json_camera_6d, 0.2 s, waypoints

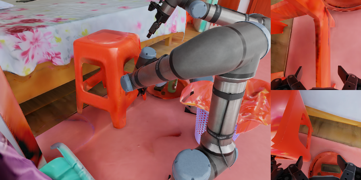R 92 -345 1104, -46 61 64, 38 -51 77, 87. L -21 10 1067, -27 61 75, 82 55 -15, 87. Camera 761, 0 -83 -56
{"right": {"position": [0.092, -0.345, 1.104], "rotation": [-0.799, -0.601, -0.002, 0.384, -0.513, 0.768], "gripper": 0.087}, "left": {"position": [-0.021, 0.010, 1.067], "rotation": [0.501, -0.575, 0.647, 0.823, 0.548, -0.149], "gripper": 0.087}}

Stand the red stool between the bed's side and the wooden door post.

{"right": {"position": [0.092, -0.345, 1.104], "rotation": [-0.799, -0.601, -0.002, 0.384, -0.513, 0.768], "gripper": 0.087}, "left": {"position": [-0.022, 0.013, 1.070], "rotation": [0.501, -0.575, 0.647, 0.823, 0.549, -0.149], "gripper": 0.087}}
